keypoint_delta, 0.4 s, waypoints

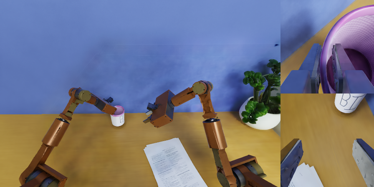R 38 483 446, -62 76 21, 25 -6 97, 43. L -157 578 601, 47 77 44, 73 -6 -68, 8. Base. Camera 677, 1 61 80, 100 -1 0

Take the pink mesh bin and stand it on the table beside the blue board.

R500500500501499505498500496 L501507500495499505506499495
